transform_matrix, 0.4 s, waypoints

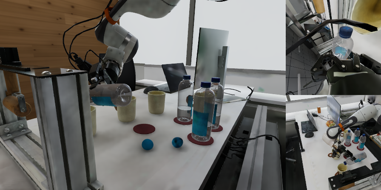R 580 103 172, -52 77 -37, -13 -50 -86, 66. Camera 169 416 303, 59 -77 -25, -79 -61 0
matrix: 0.844 -0.128 -0.521 0.580 0.398 -0.502 0.768 0.103 -0.360 -0.856 -0.372 0.172; gripper: 0.066

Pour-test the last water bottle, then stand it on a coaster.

matrix: 0.847 -0.125 -0.516 0.582 0.395 -0.500 0.770 0.101 -0.355 -0.857 -0.375 0.176; gripper: 0.045
